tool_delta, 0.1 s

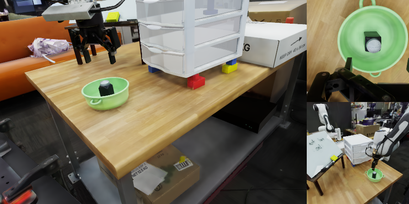R -181 187 608, 2 100 4, -94 1 34, 88. Camera 321, -4 49 87, 100 9 0

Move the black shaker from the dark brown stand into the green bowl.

done
